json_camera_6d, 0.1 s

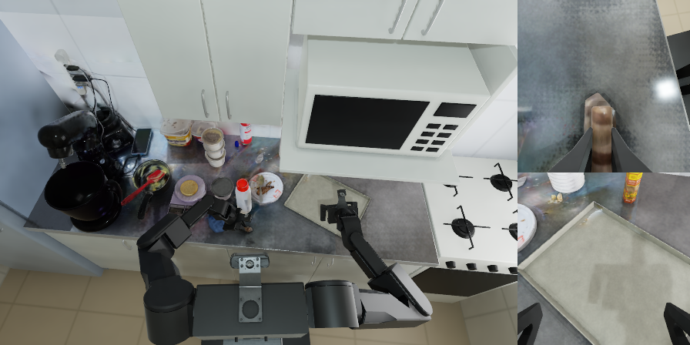R 308 135 1229, -8 -30 95, 99 -9 5, 100. L -67 246 1332, 54 57 62, -26 81 -52, 14. Camera 1274, 0 -54 -84
{"right": {"position": [0.308, 0.135, 1.229], "rotation": [-0.072, -0.950, -0.304, 0.994, -0.093, 0.054], "gripper": 0.100}, "left": {"position": [-0.067, 0.246, 1.332], "rotation": [0.802, -0.119, -0.586, -0.261, 0.812, -0.521], "gripper": 0.014}}

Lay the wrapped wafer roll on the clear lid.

{"right": {"position": [0.308, 0.135, 1.229], "rotation": [-0.073, -0.950, -0.304, 0.994, -0.093, 0.053], "gripper": 0.100}, "left": {"position": [-0.046, 0.241, 1.306], "rotation": [0.787, -0.126, -0.604, -0.269, 0.810, -0.520], "gripper": 0.015}}
